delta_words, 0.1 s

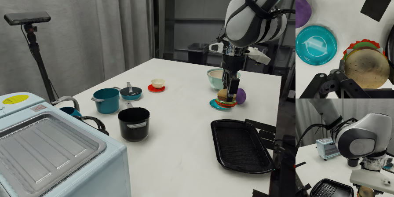R 302 349 686, 2 100 -1, -14 -1 -99, 65. Camera 445, -1 45 89, 100 3 0

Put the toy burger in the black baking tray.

R left 3 up 11 near 57 cw 1 tipleft 1 close 39
